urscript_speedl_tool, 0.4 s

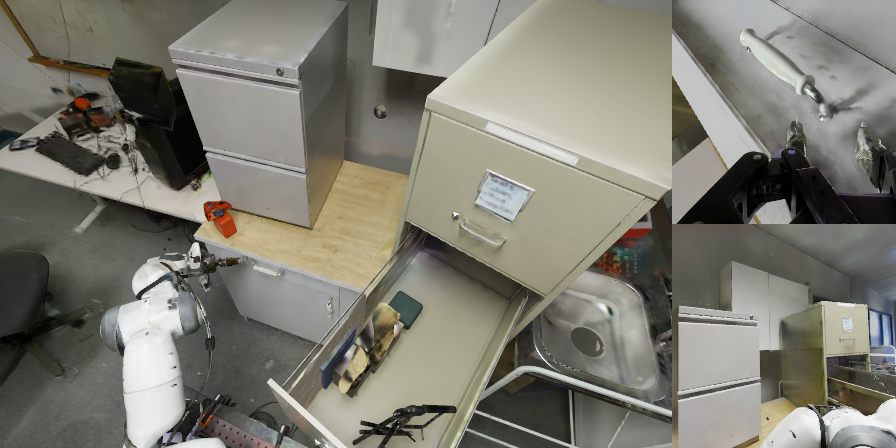R -368 1179 773, 89 32 34, -45 75 48, 38. Camera 1110, 0 77 63, 100 0 0

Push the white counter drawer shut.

speedl(in_tool([0.058, -0.055, -0.066, -0.19, 0.12, -0.01]), a=5)
rq_move(137)
